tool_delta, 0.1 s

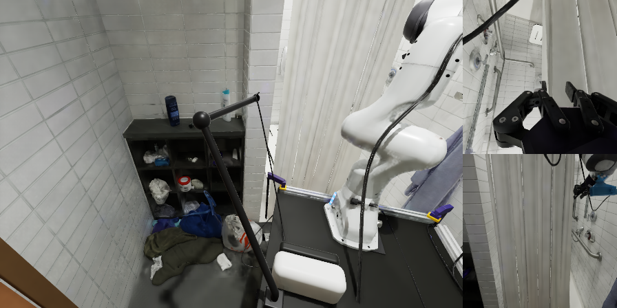R 876 214 1129, -27 61 75, -94 0 -34, 41. Camera 1121, 0 58 81, 100 0 0

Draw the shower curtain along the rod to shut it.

R502501499500501500499
